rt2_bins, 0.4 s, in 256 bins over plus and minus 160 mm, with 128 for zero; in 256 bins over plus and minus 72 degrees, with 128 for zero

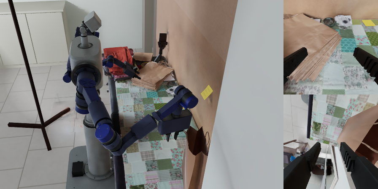R 402 -600 387, -5 7 -100, 97 24 -4, 34. L 373 432 135, 78 0 -62, 0 -100 0, 82. Camera 125 -1551 1311, 11 82 -56, 99 -14 0

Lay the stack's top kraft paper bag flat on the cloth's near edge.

0 127 128 129 128 128 128 148 129 128 130 128 128 128 20
